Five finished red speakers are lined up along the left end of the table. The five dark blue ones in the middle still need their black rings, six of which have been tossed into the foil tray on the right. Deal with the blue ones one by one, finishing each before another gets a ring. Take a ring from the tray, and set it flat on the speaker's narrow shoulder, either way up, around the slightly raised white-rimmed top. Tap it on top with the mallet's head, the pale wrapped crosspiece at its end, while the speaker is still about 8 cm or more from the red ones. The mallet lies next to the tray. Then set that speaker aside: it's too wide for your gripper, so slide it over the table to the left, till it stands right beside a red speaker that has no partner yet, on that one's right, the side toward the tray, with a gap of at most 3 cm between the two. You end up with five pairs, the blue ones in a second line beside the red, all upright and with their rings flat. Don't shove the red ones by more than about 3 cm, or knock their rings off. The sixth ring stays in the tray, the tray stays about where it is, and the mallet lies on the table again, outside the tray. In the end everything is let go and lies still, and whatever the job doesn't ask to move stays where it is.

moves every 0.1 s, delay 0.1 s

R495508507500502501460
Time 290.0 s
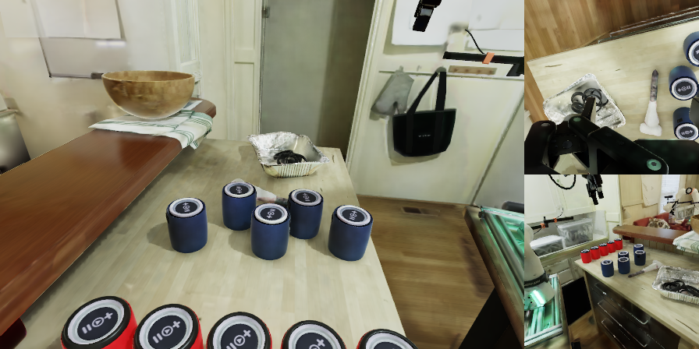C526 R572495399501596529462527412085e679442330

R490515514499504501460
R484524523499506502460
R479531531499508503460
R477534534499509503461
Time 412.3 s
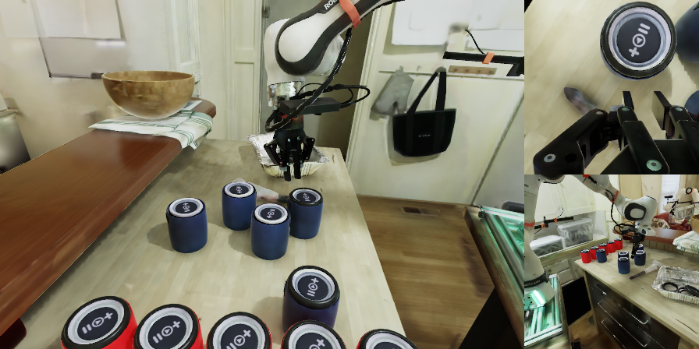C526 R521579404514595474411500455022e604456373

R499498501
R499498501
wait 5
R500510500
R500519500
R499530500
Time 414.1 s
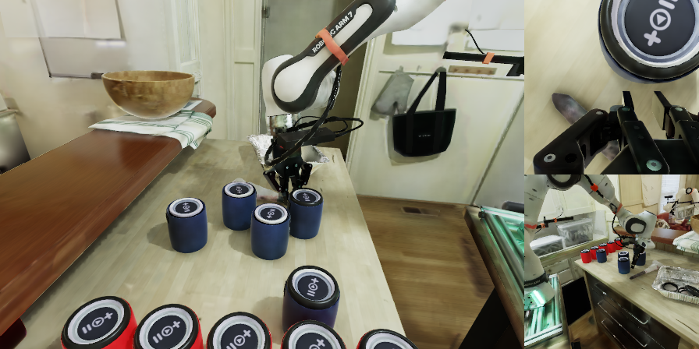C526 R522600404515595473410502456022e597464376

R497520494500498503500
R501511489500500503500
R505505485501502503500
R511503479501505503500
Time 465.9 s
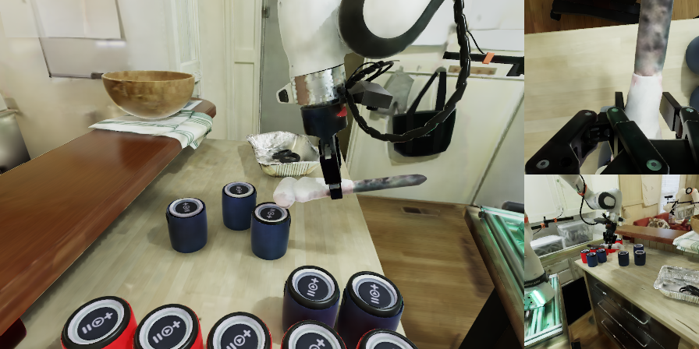C526 R537565365529595492478499403037e621442355

R498501501
R497501501
R497501500
R497501500
R498501500
R498501500
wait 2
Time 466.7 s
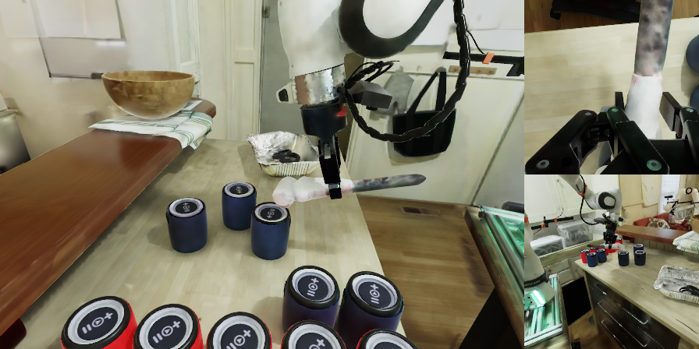C526 R536565366528596492477498403037e621442355

hold
R494501510500500501490
R489501521501501503490
R483501534501501504490
R479500543502501505490
R475500548502501505490
R473501549503500505490
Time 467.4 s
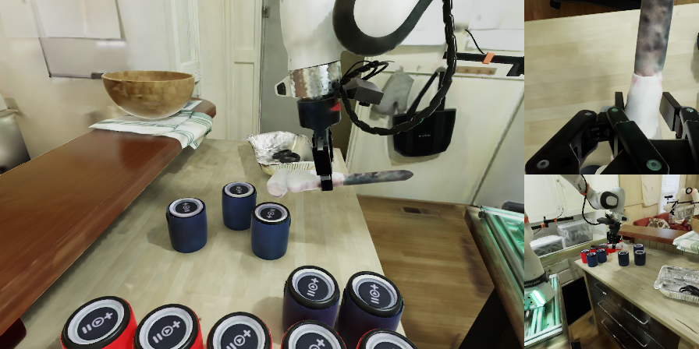C526 R532565375522597492475497403037e621442357

R472503549503500505490
R471504549503500505490
R478504536503499503490
R478504537503499502490
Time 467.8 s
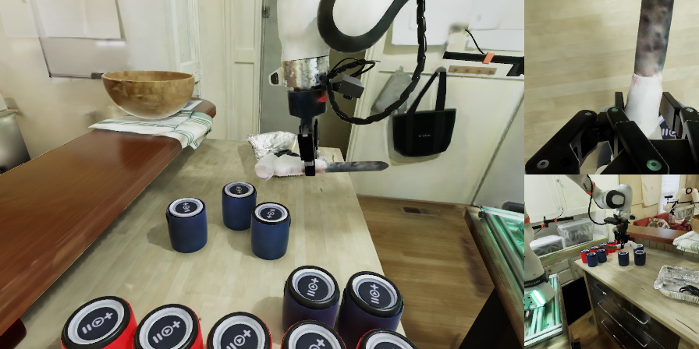C526 R526564388515599493474497403037e618444360

R477503538503500503490
R473503544504500504490
R478503536503500503490
R478504538503500503490
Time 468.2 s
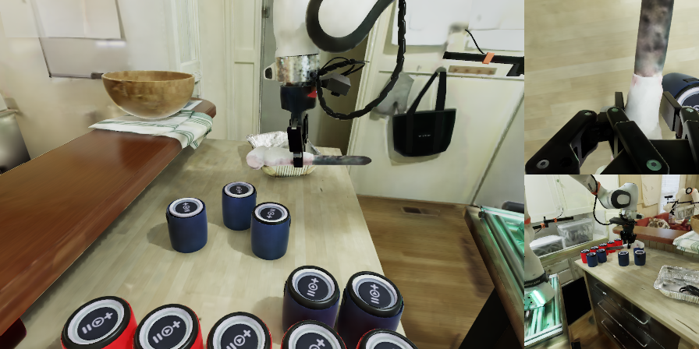C526 R521564398511599495473498404037e616446364

R477504540503499503490
R474504546503499504490
R479504537503499502490
R478508539503500503490
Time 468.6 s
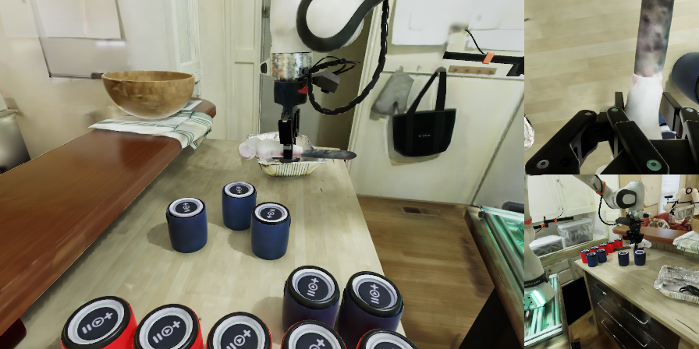C526 R516564408506600496473498404037e613448367

R476512540503500504490
R474515543504500505490
R477528539503500503490
R481540531
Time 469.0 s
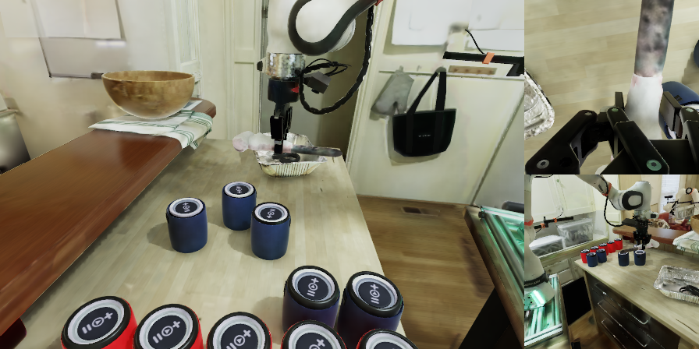C526 R511566418500600498472498404037e610452372

R484548524
R487554516
R490555511
R492555508
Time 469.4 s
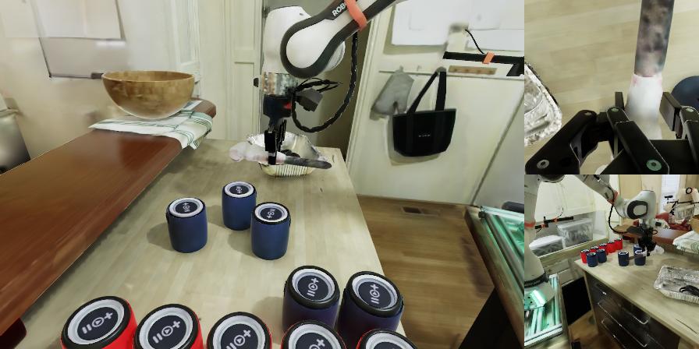C526 R509579423500600498471498404037e604458376

R493540507
R494538506
R494536506
R495536506
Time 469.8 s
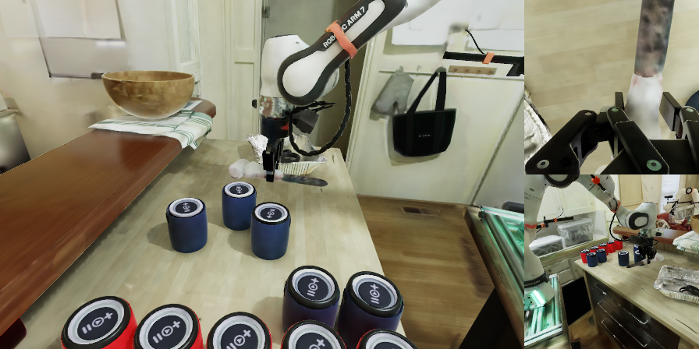C526 R509591423500600497471497404037e600463380

R495535505
R495530505
R495526505
R495521504503499499490
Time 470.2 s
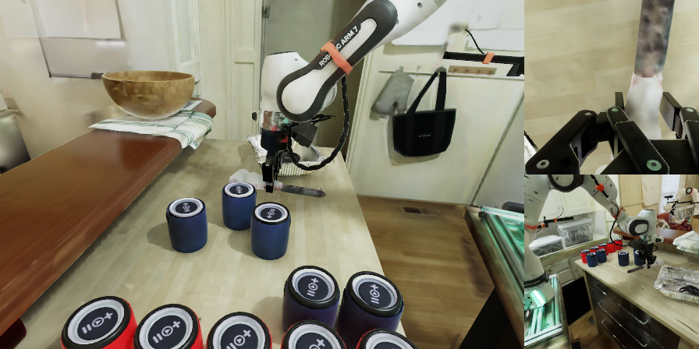C526 R509599423500600497472497404037e598467381

R495518504503499499490
R495517503503499499490
R496516503
R496517503
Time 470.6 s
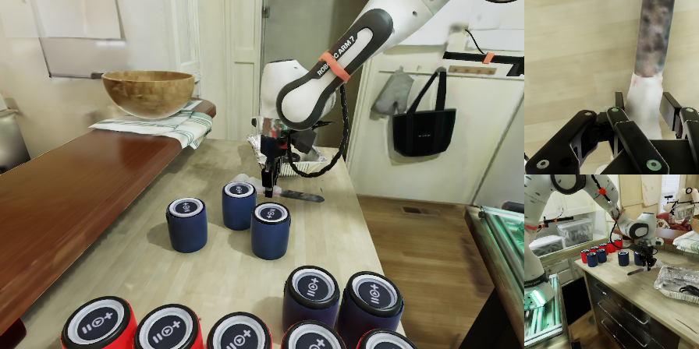C526 R508602423499600498472498404037e596469382

R496517504
R496514504
R496511503
R496509503
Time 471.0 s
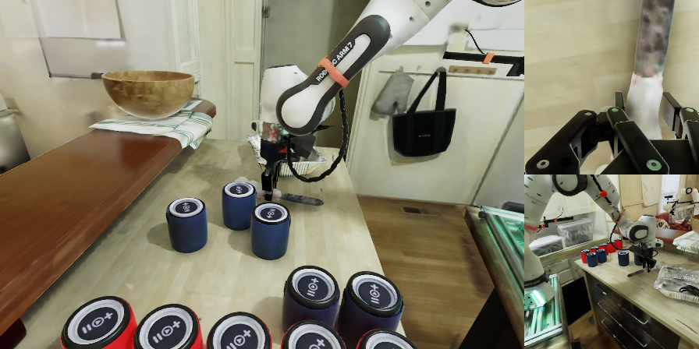C526 R508605424499600498472498404037e596470383

R496507503
R497507503
R497507503
R497507502
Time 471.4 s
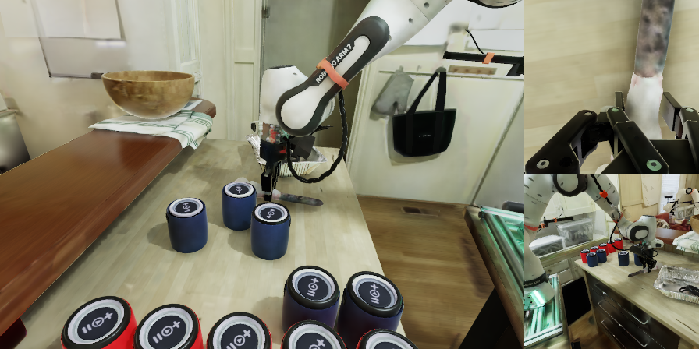C526 R508605424499600499473499404037e595470383

R498505501
R498503501
R500502500
hold
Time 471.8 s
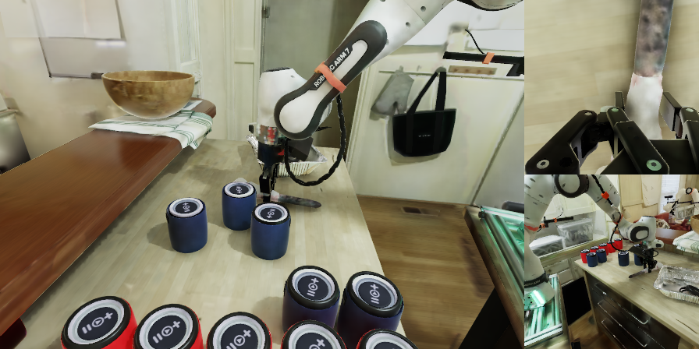C526 R507606424500600500473500404037e594472382

R502501500
R502501500
R502500500
R502500500
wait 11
R501500499499500500520
R501500499499500500520
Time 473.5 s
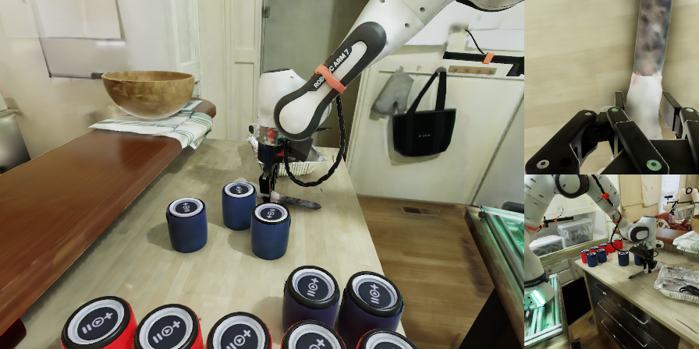C526 R507607424500600500472500404037e594472383

R500500499499500500520
R499499499500500500512
R498499498
R498499498
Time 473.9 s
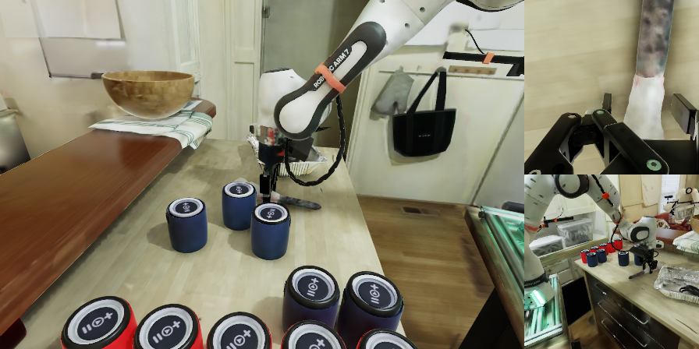C526 R508607425501600500472500404057e594472383

R498500497
R499500497
R499500498
hold
hold
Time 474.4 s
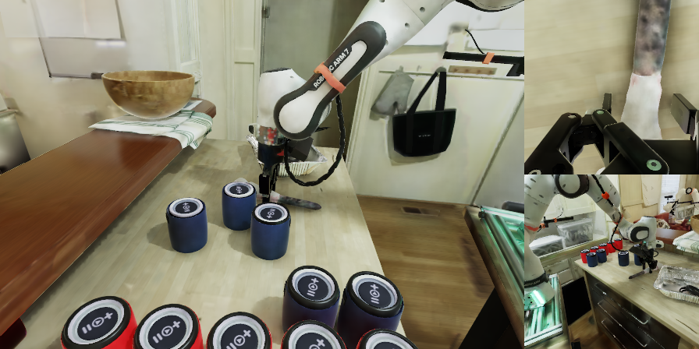C526 R507606424501600500472500404057e594471382

hold
R500488500
R500475500
R501453500
R502433499
R503431498498506500466
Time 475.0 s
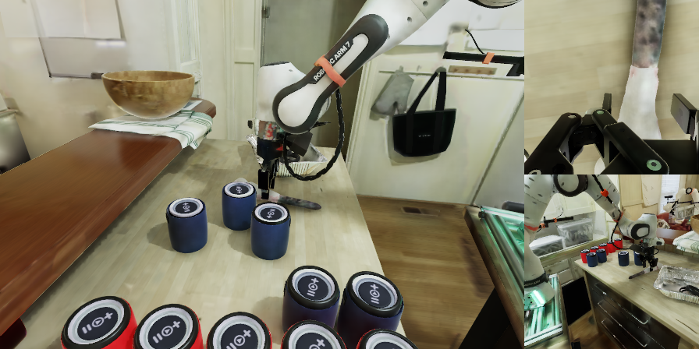C526 R506599425501600501473501404057e596468381

R505436497497512500466
R506451495495519500470
R505464495495523500480
R505473493494526499490
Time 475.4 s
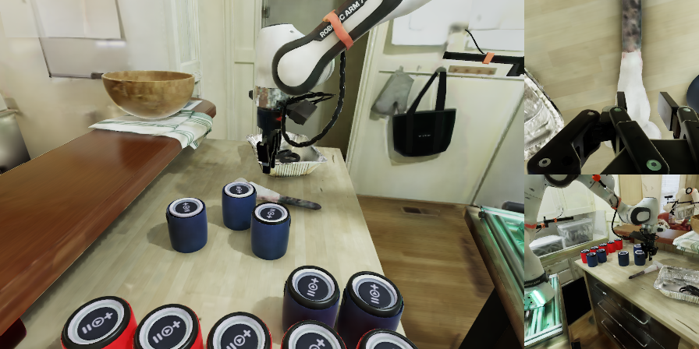C526 R507581424501600498459499409023e601461378

R504478493494527499500
R504481490494527499500
R504482488494527499500
R505484483495527499500
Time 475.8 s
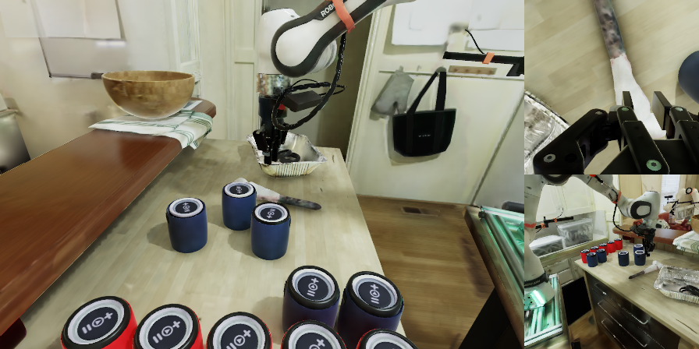C526 R508576422502600493436495423022e603459376

R506486480495528499500
R507489476495528499500
R511493472495528499500
R513496470494528499500
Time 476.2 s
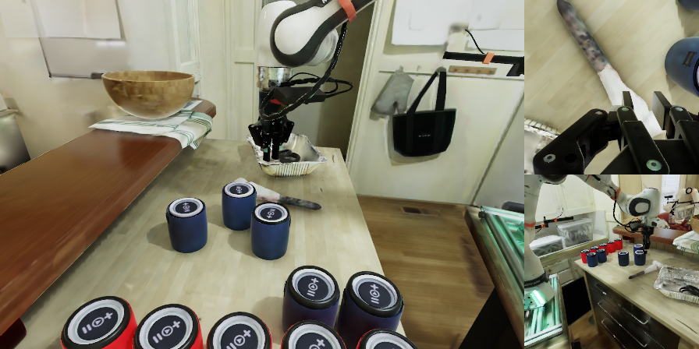C526 R507573417500599488418494443022e604457374

R515497469495528499500
R515497469495528500500
R514497469496528500500
R513497470496529501500
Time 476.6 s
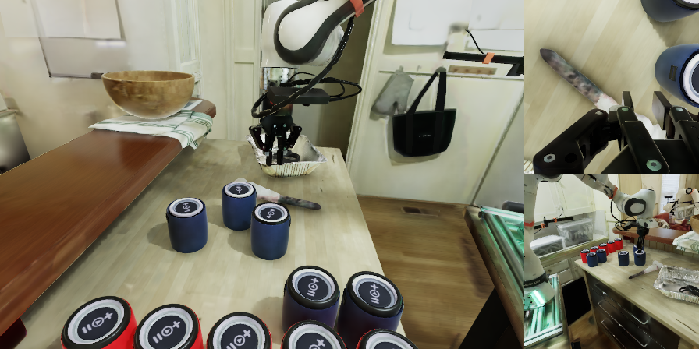C526 R509572408500598483406494467022e606454371

R513497470496529501500
R513498471496529501500
R513498472496529501500
R513498472497529501500
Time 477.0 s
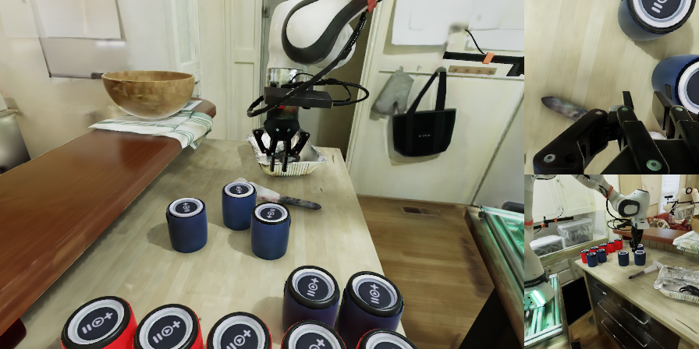C526 R511572399496598479400495494022e609451367

R513497472497529500500
R513498473497529500500
R512499474496529501500
R511503479496529501500
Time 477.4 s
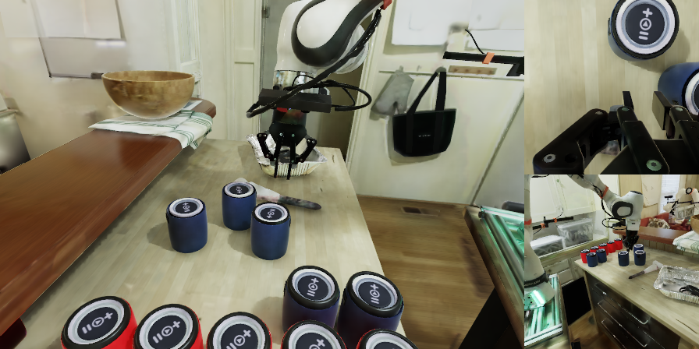C526 R513572391492597477402497522022e612448364

R511506483497528501500
R510506490498521501500
R508507494499518501500
R507506497499516501500
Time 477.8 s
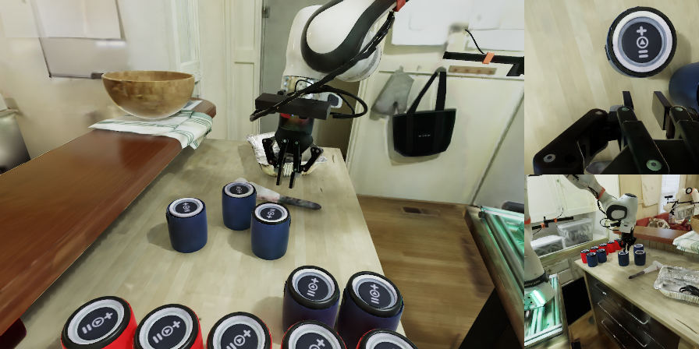C526 R514575386488596476409499542022e613447362

R506507498499516502500
R505507498499515502500
R505507499499514502500
R504508500499513501500
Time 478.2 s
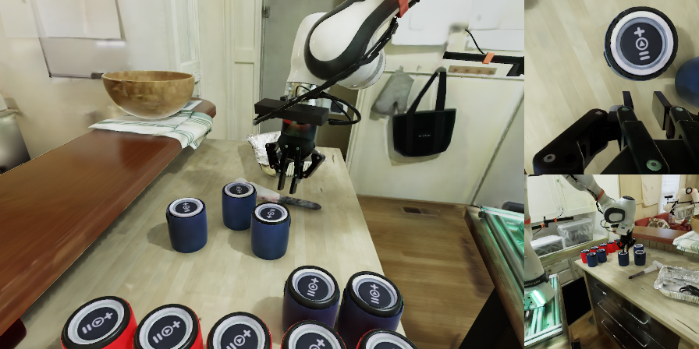C526 R515577385485596476416501554022e613447362

R503506501499511501500
R503504502500508502500
R502502503500505502500
R502502503501504502500
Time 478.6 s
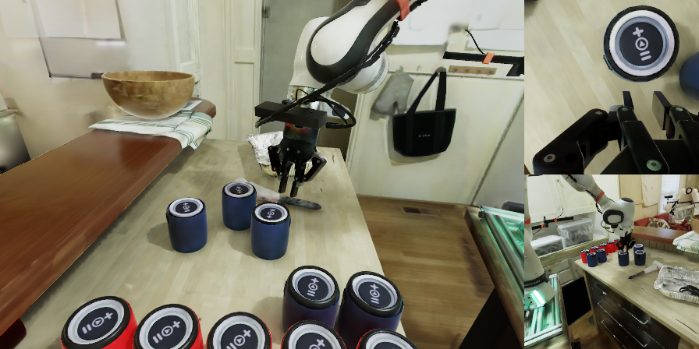C526 R515579384484596475419502559022e613447361

R502501503501503502500
R502501503501503502500
R502501502
R502500501
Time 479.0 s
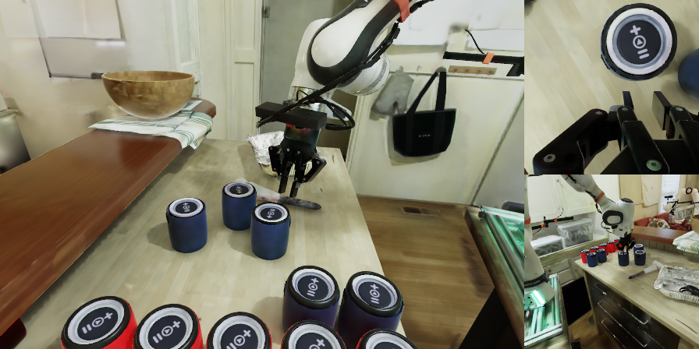C526 R515579385483596476421501561022e613447361

R501498500
R501497499
R501497499
R501498500
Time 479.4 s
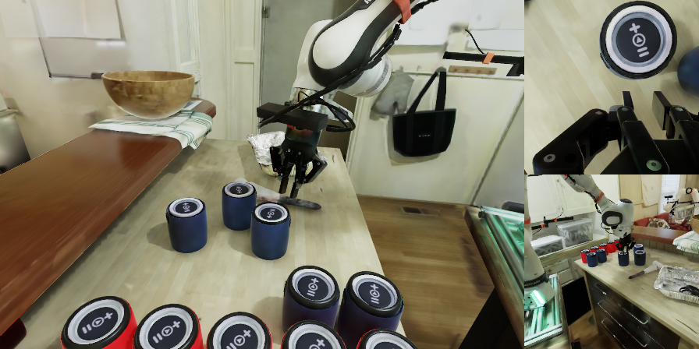C526 R515579385482596477421500562022e613446361

hold
hold
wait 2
R497502502500495500500
R495503504500492500500
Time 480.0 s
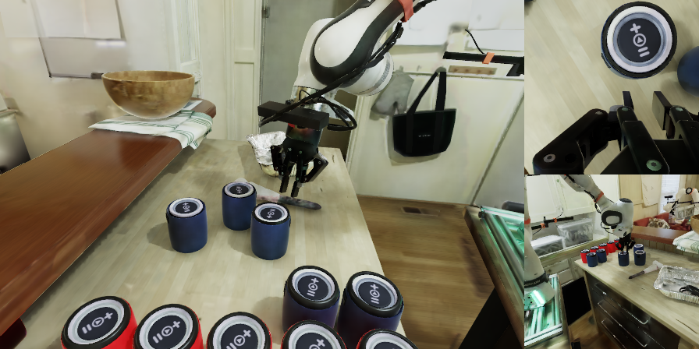C526 R516579385482596477421500561022e614446361

R495512504500492500500
R494521505499493499500
R494532505499495499500
R493539505499497499500
